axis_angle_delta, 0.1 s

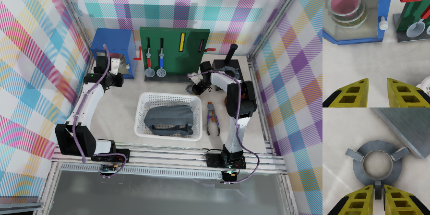R 424 -163 25, 22 22 -95, 72 -70 0, 12. L 357 283 212, 64 -7 -76, -10 -99 0, 23. Camera -182 30 944, 46 2 -89, 5 -100 0

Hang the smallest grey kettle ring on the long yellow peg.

right position: 0.0 0.0 0.1; rotation: -0.14 -0.05 0.99 0.5; gripper: 2.8
left position: 0.5 -1.7 1.7; rotation: 0.14 0.91 -0.39 3.0; gripper: 3.4
